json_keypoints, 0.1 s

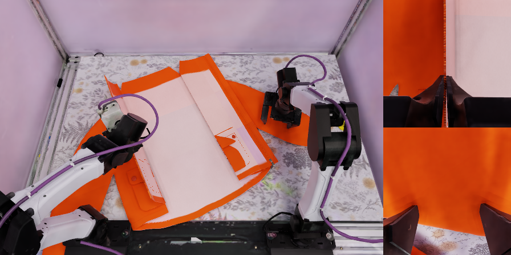R 399 -289 25, 31 -7 -95, -20 -98 0, 80. L 261 218 134, 69 21 -69, 41 -90 14, 2. Camera -173 0 971, 50 2 -86, 1 -100 -2
{"right": {"points": [361.4, -281.5, 138.5, 409.4, -240.4, 24.8, 388.9, -338.5, 24.9]}, "left": {"points": [177.7, 193.2, 216.2, 265.5, 208.3, 135.1, 256.7, 227.9, 132.1]}}

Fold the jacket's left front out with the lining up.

{"right": {"points": [361.9, -282.1, 123.2, 404.9, -240.3, 7.9, 384.5, -338.1, 8.1]}, "left": {"points": [165.9, 223.0, 202.8, 259.9, 219.7, 127.7, 253.1, 237.3, 121.1]}}
